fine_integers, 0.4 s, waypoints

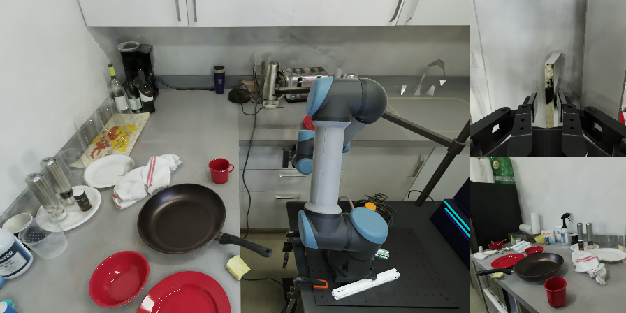R 110 -623 -77, -1 -90 -43, 0 -43 90, 26. Camera 408 510 801, 2 -78 -62, -100 -2 0
10981,-62298,-7655,20178,-62,-48,2645

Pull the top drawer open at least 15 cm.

11122,-62597,-7575,20124,-44,-26,2607
